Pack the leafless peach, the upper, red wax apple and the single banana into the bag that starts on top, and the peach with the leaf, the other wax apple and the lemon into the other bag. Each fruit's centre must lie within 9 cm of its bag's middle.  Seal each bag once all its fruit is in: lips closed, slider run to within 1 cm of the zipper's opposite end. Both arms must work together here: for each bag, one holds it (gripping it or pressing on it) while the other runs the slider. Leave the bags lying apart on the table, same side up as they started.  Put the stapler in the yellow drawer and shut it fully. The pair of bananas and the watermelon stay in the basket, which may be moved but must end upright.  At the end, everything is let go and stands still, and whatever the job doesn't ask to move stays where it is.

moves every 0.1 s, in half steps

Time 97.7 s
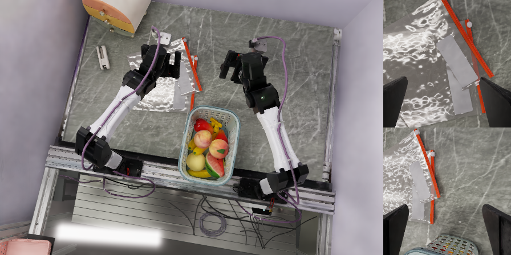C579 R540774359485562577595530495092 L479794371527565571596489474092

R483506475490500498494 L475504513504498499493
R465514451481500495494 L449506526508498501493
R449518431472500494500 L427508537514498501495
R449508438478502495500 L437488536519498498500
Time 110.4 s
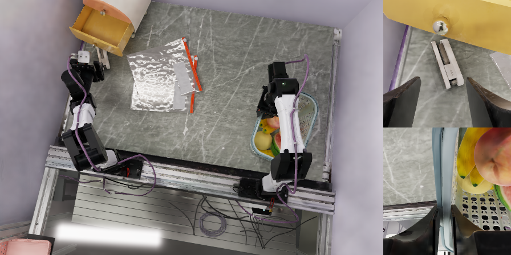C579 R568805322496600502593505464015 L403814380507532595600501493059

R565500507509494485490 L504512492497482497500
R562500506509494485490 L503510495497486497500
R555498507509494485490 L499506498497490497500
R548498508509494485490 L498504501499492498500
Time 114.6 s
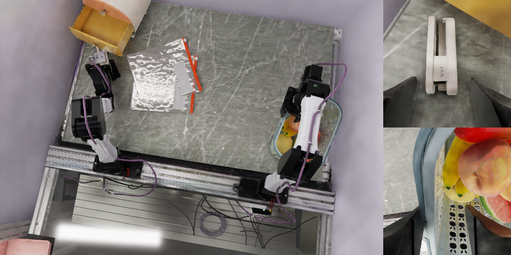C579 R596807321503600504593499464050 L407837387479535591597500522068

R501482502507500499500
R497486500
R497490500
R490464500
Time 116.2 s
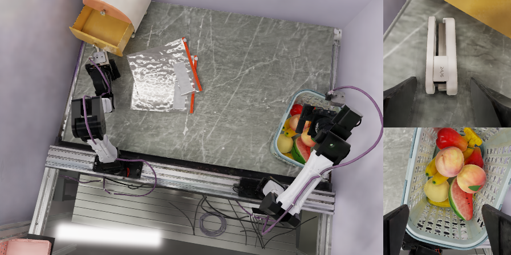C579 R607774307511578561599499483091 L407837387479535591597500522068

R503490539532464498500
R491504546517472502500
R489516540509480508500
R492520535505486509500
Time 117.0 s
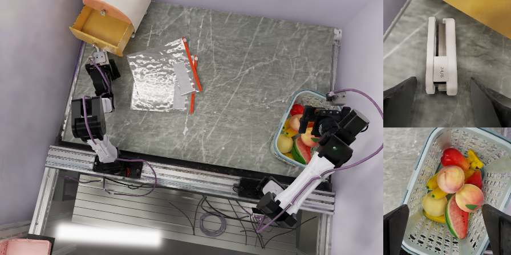C579 R607773312502571570600500496092 L407837387479535591597500522068

R495500504
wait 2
R499500496
R499500496
R499500496
R499500496
R499500496
R499500496
R499500496
R456510515494504515492 L499508506
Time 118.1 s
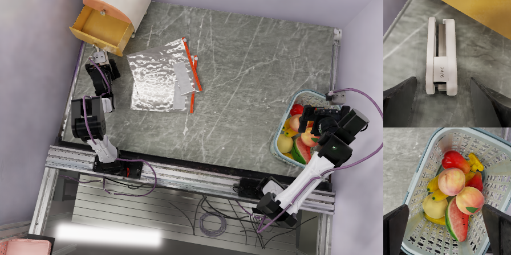C579 R606773313501571571600501498091 L407837387479535591597500522068

R413520532491506530492 L497512513
R377530549489510543484 L495518517
R374532551488518549488 L494530518500498500500
R382532558488524549484 L496538511
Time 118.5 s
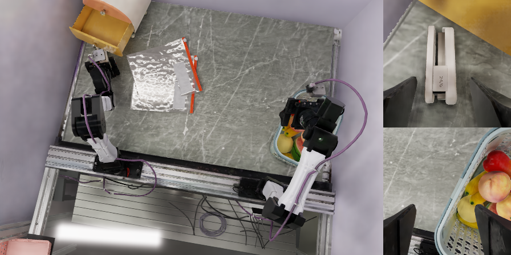C579 R586778318485574565598520501073 L406837389479533592597500523068

R387530564489524550489 L498534504
R390538571489520550485 L498520501
R395546578488516551490 L498510504
R396558582486508550489 L497512503500500500492
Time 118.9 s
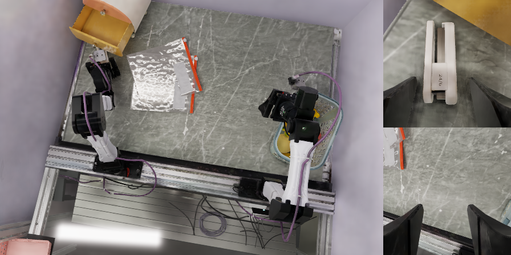C579 R568786326471575560591541494055 L406838389479534592597500523068

R396560585491500552494 L498512501500500500492
R397566586495490551493 L498514501499500498484
R397572586498482551500 L500512500499500498484
R399576588501474551495 L500506500500500500484
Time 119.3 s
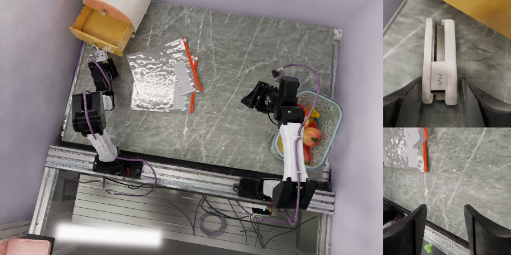C579 R553800336451571551580560493047 L406840390479534591597500523048

R400580587503468552500 L498500501500500500484
R402580585505464553500 L498498501500500500484
R402580582507460553500 L500500500500500500484
R403576577508462551500 L499500498500498500484
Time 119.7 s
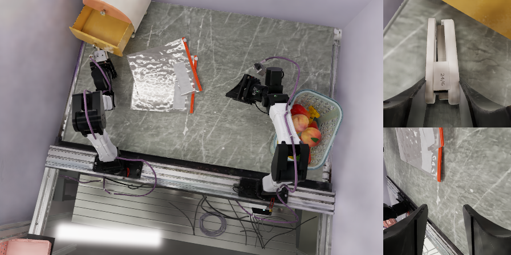C579 R539817346429559538564577499045 L406840390479534592597500523037

R406570572510464546500 L499500498500498500492
R417554565513470538495 L499500498500500500492
R424538565518478532495 L500500500500500500492
R435532556521486522500
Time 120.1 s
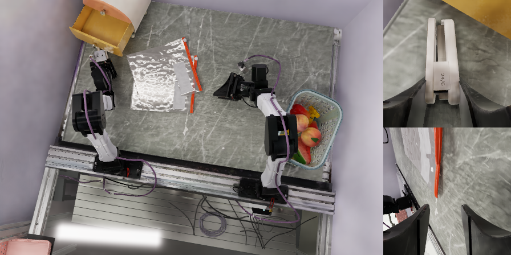C579 R527833352416548527551586504041 L406840390479534592597500523037

R441536548518492516500
R460518540516496510500
R477500535515498509500
R491486530512498506500
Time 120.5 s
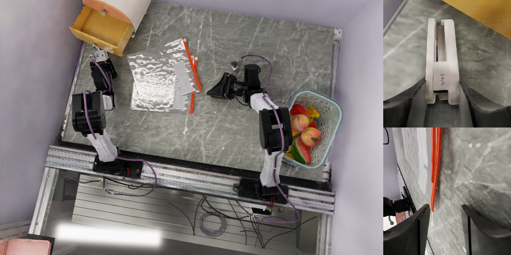C579 R521838354414543527547588509040 L406840390479534592597500523037

R495488525509498505500
R495492522507498502500
R495494519505498503500
R497494515
